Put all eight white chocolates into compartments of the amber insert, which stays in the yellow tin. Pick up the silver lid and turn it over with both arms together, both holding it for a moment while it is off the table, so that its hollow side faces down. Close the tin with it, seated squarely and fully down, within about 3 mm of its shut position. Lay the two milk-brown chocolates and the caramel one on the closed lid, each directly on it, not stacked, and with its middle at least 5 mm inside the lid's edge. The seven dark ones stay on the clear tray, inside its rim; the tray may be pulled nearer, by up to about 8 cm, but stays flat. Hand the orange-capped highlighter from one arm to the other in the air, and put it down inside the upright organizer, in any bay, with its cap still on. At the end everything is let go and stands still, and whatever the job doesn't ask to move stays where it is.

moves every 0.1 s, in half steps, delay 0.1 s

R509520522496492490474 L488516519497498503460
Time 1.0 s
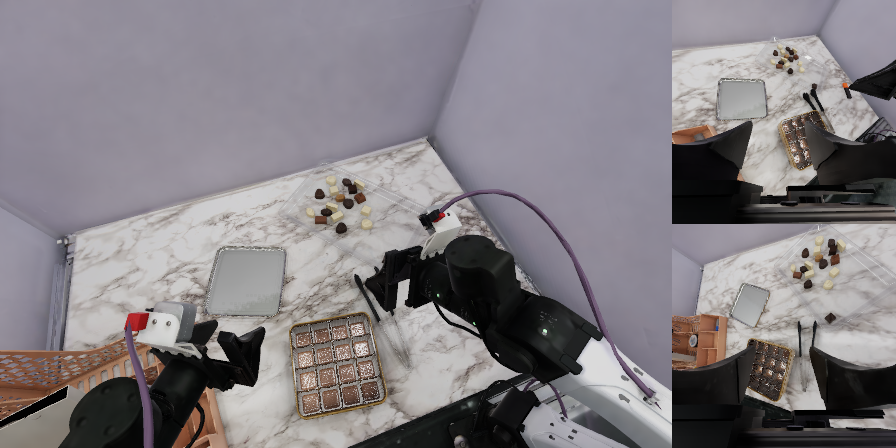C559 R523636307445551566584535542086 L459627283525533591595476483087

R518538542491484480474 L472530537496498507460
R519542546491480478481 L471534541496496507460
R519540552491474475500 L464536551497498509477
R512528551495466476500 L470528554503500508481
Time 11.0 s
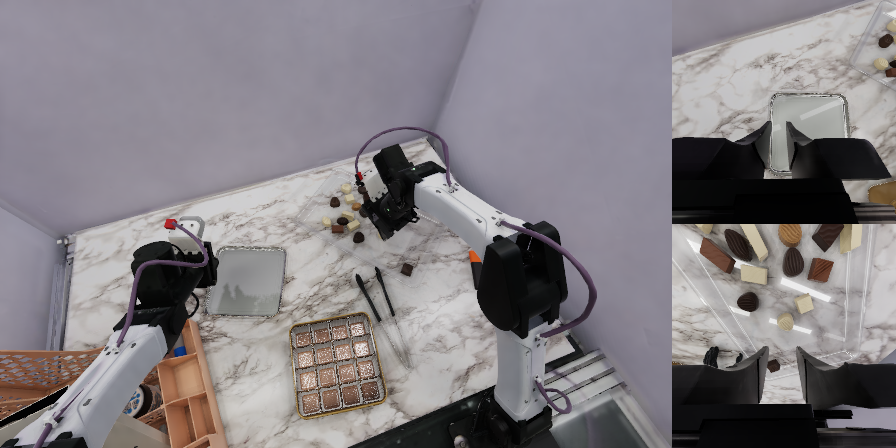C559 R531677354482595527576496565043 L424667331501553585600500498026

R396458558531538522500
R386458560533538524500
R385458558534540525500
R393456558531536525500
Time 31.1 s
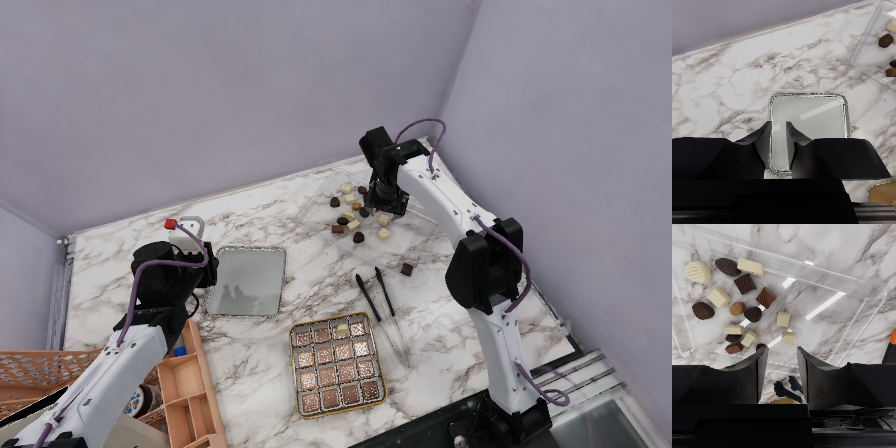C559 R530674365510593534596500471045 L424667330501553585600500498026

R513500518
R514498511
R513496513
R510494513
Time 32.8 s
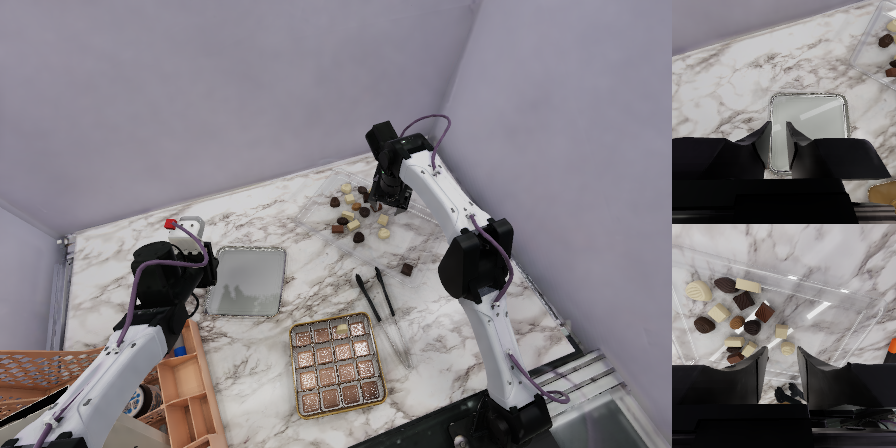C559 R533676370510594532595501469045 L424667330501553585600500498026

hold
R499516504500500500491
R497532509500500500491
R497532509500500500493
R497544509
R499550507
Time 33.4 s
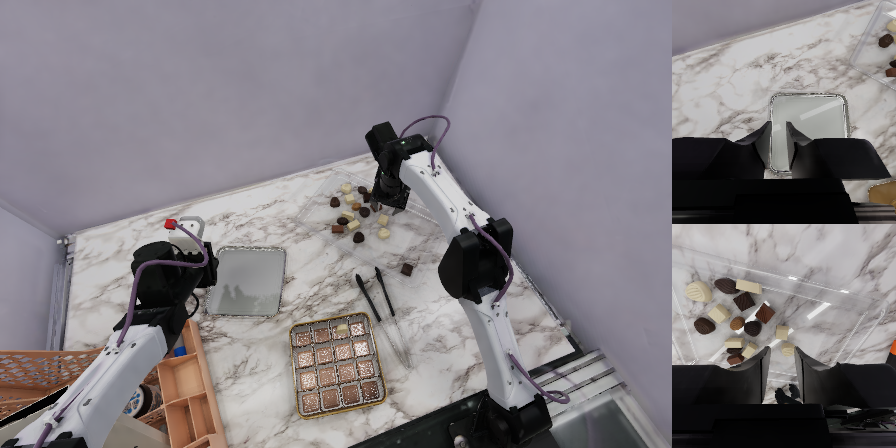C559 R532677371509594533595501469037 L424667330501553585600500498026

R499548507
R499542507
R497534511
R497536509
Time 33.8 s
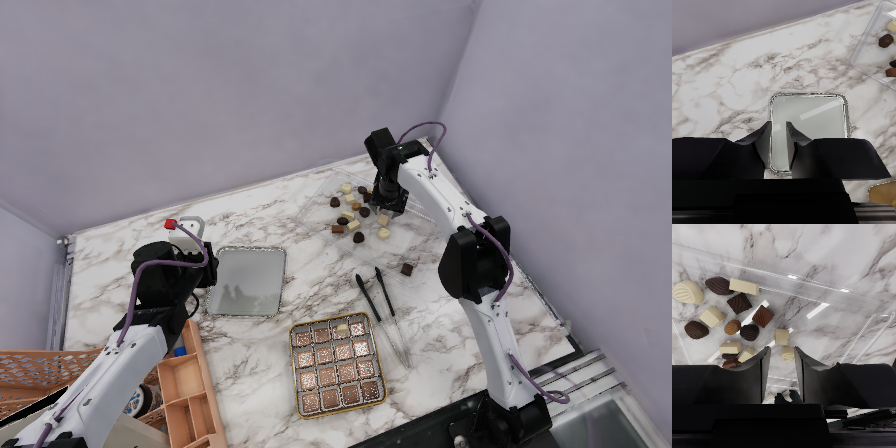C559 R532681371510594532595501469037 L424667330501553585600500498026

R499534507
R499534507
R500530506
R500528506
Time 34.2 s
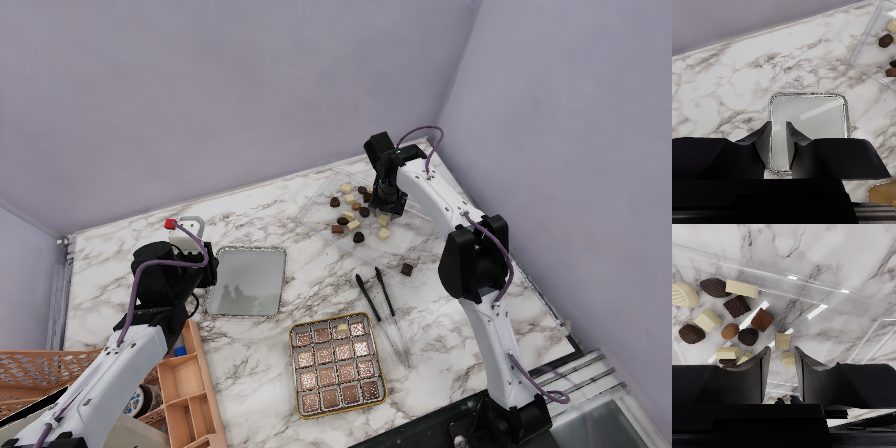C559 R532684371510594532595501469037 L424667330501553585600500498026

R500524506
R500522506
R500520503
R500516503
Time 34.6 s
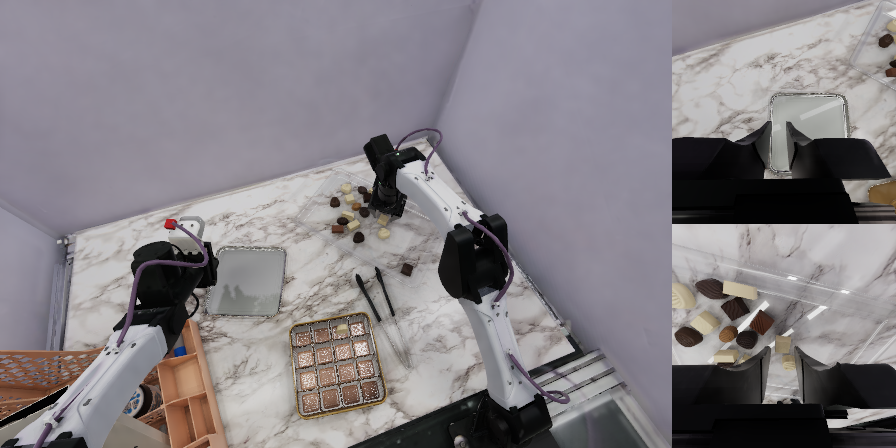C559 R532686371510594532595501469037 L424667330501553585600500498026

R500516503
R501516501
R501514501
R501510501
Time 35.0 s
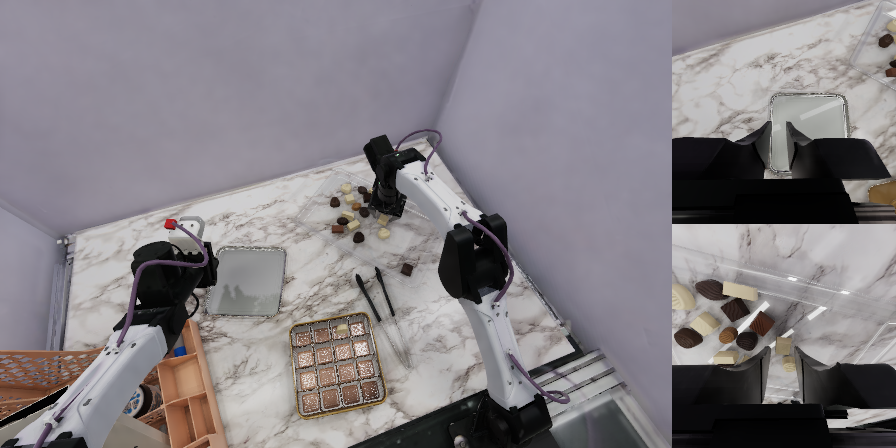C559 R532687372509594532595501469037 L424667330501553585600500498026

R500506503
R500506500
R500504500
R500506497
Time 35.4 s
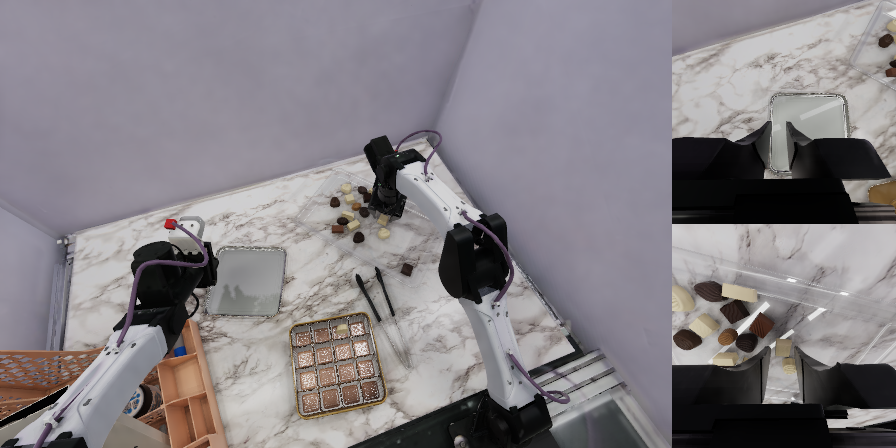C559 R532687372509594533595502469037 L424667330501553585600500498026

R500504497
R500504497
R500504497
hold
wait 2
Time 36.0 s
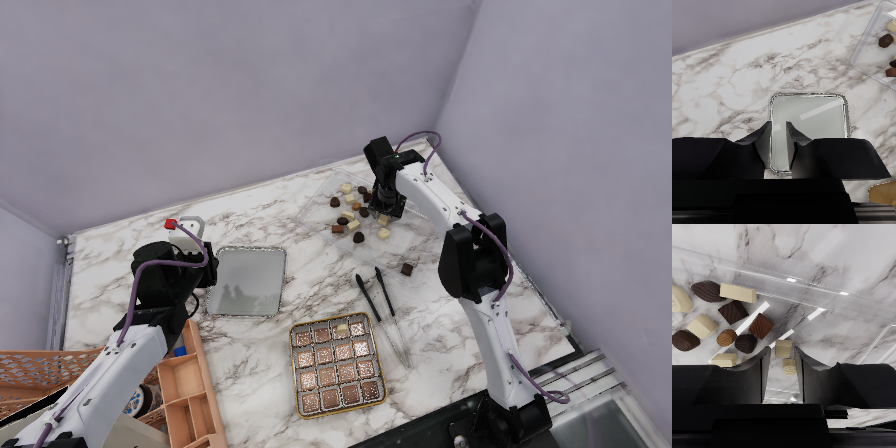C559 R532688372509594533595501469037 L424667330501553585600500498026

hold
R501498499500500500464
R499500499500500500464
R500498500500500500476
R500498500500500500477
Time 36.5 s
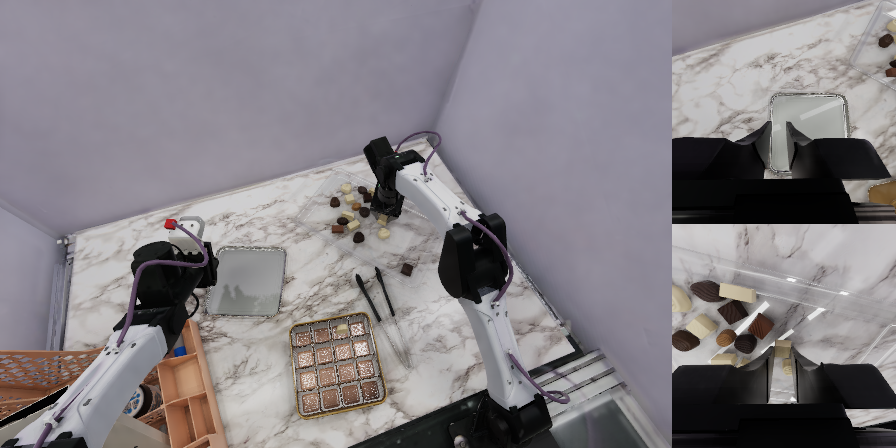C559 R532688372509594533595501469024 L424667330501553585600500498026

R500498500500500500477
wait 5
R499488501
R499476504
R499464504
R497454506
R497440492500498500490
R494432477
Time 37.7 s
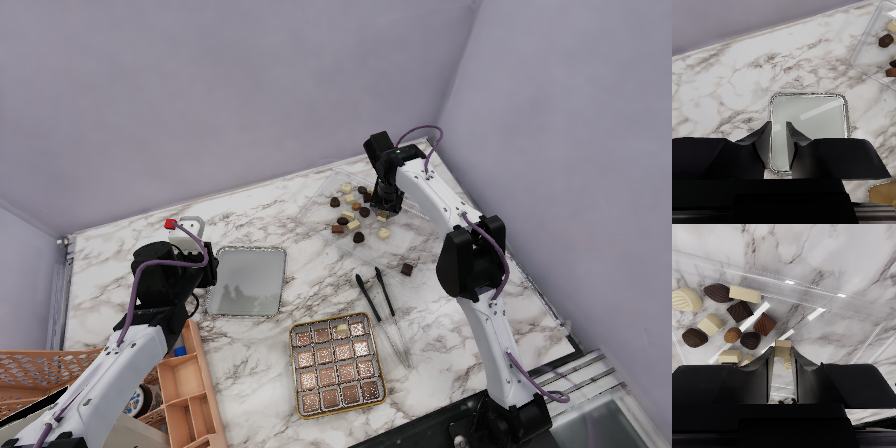C559 R532684373509594533595502469024 L424667330501553585600500498026

R482420455499492499490
R472404440500488500490
R458390423504484501490
R446372412509482503490
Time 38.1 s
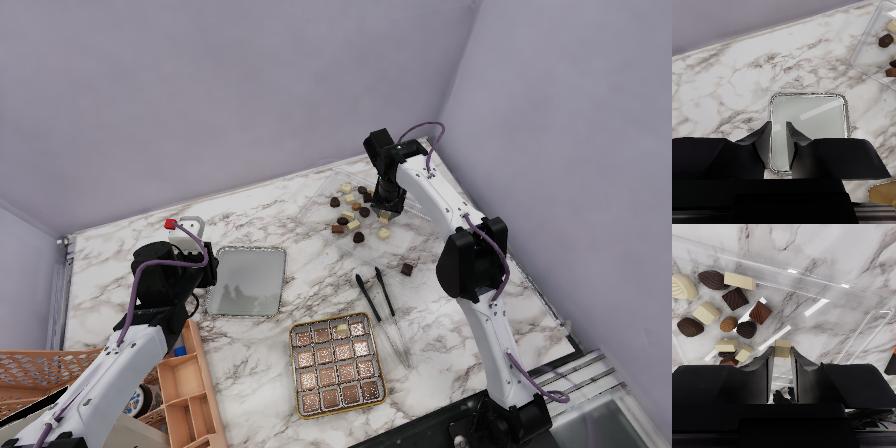C559 R532680368511595528596498470024 L424667330501553585600500498026

R441384409511480505490
R442408413513482504490
R455440423510484504490
R454458430510486504490
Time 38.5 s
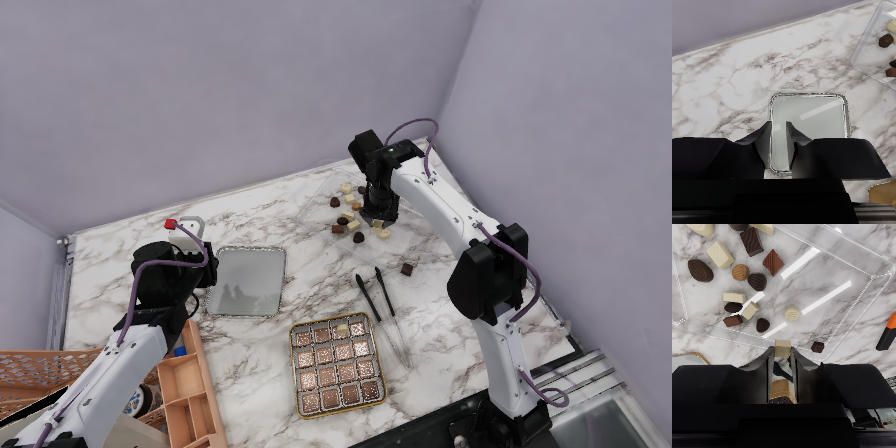C559 R524668353508595529598498481024 L424667330501553585600500498026

R451464436511486505490
R448462433516486507490
R444456432517486508490
R442452430519488510490
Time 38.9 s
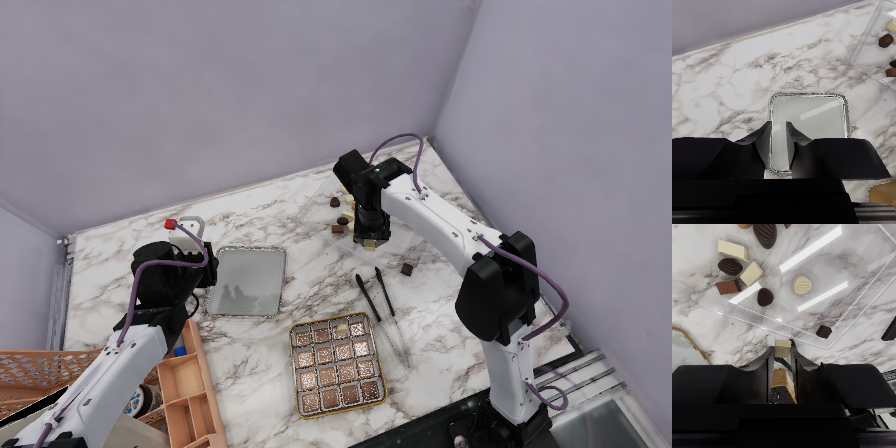C559 R519669340507596526599496491024 L424667330501553585600500498026

R444452434517488511490
R448458433516490510490
R449462431514490508490
R449464429514490508490
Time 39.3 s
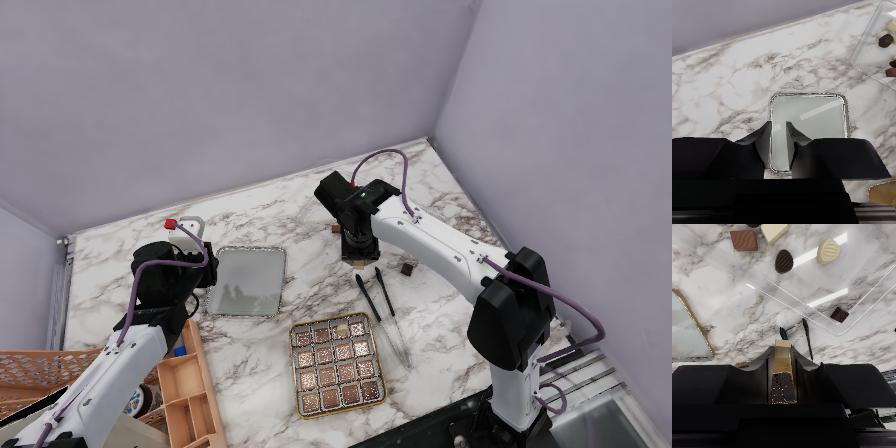C559 R511668327503596528600497501024 L424667330501553585600500498026

R448464427514490508490
R449464426514490508490
R452464429513490510490
R452466429513492510490
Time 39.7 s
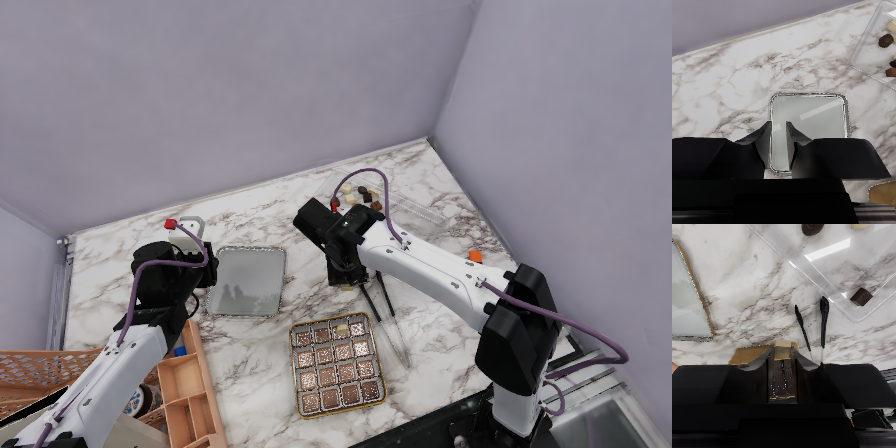C559 R504668314500596529599497510024 L424667330501553585600500498026

R454468427511492508490
R457470433511494508490
R458478434511494508490
R465484438510496510490
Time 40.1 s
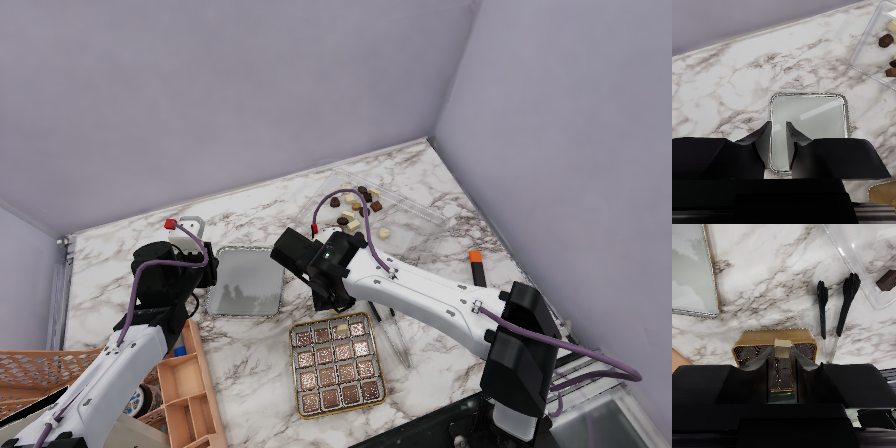C559 R497668302497596529598497518024 L424667330501553585600500498026

R474484458510500510490
R477488469510504510490
R479490482511506511490
R483494486511506511490
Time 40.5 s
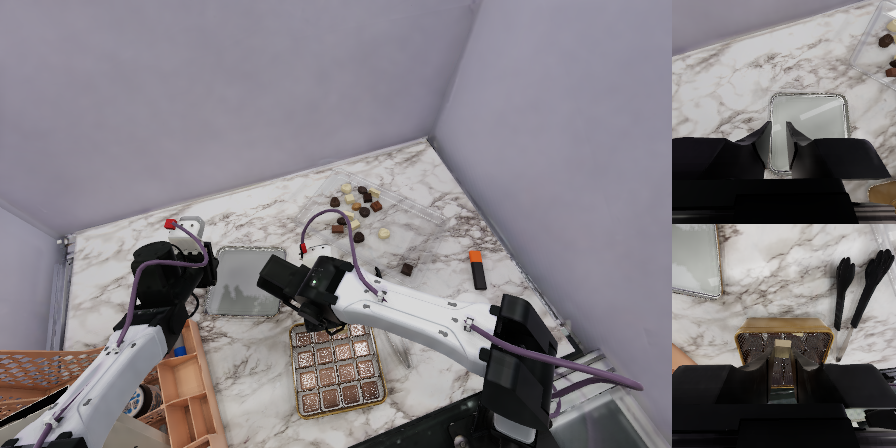C559 R493670294497596529598497521024 L424667330501553585600500498026

R484498488510504510490
R484496490510504510490
R484492496510504510490
R486490497510504510490
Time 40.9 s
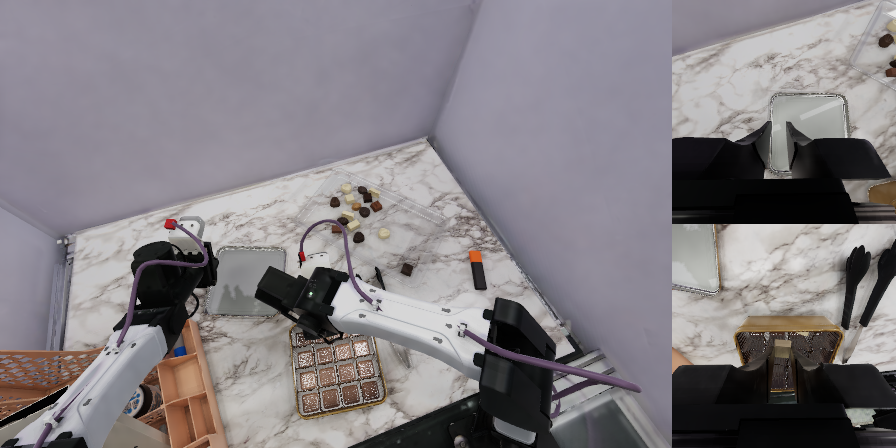C559 R493673292496596529598497521024 L424667330501553585600500498026

R489492500509504508490
R490496502509504508490
R490498502510504507490
R490496502509504506490
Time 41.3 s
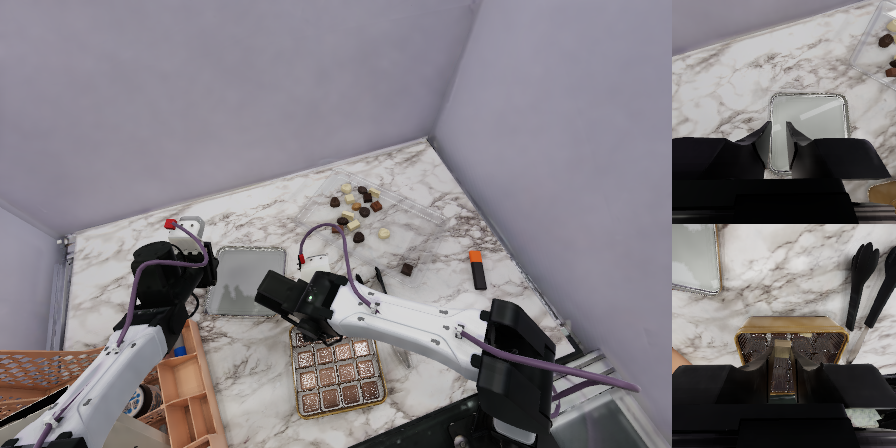C559 R492675291495595530598498521024 L424667330501553585600500498026

R492490503509504506490
R492488503509504506490
R493488502509504506490
R493488502507504504490
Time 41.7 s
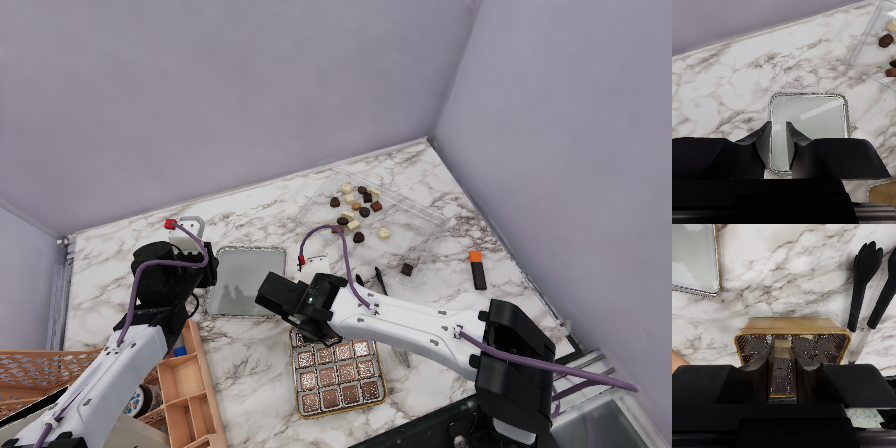C559 R492676291495595530598499520024 L424667330501553585600500498026

R494488500507504504490
R494488500506502506490
R496488501504502504490
R497488503
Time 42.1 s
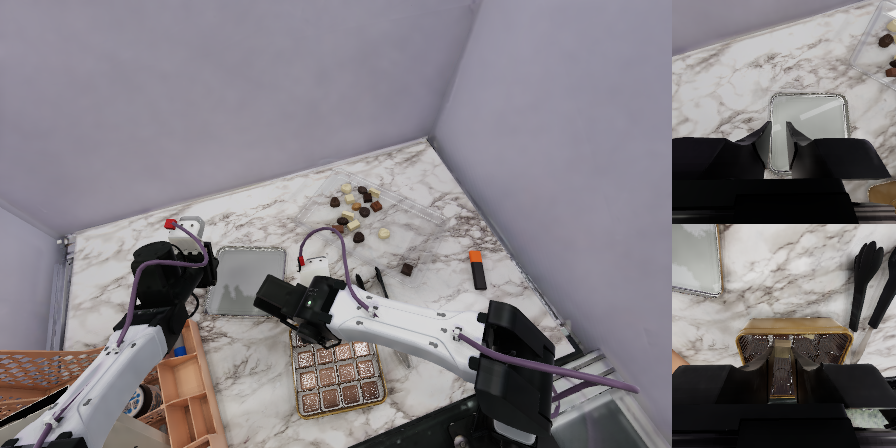C559 R491676291495595532598499519024 L424667330501553585600500498026

R497486503
R497486503
R499490501
R499494501
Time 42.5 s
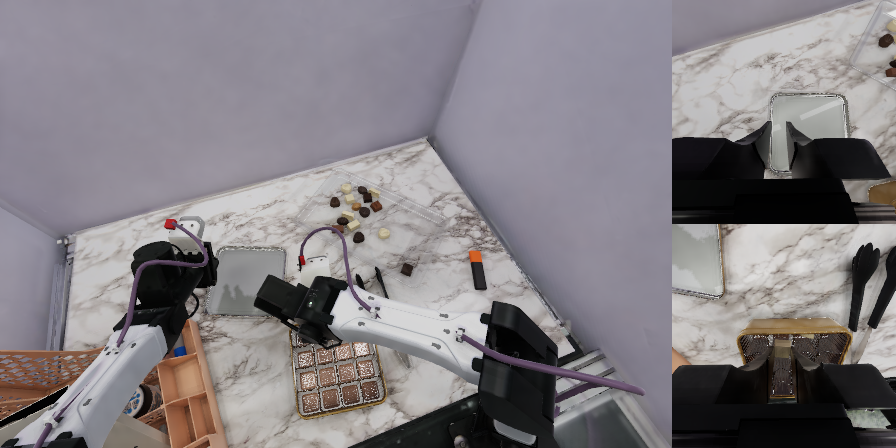C559 R491675291494594533598500519024 L424667330501553585600500498026

hold
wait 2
R500510500
R500516500
R499524499
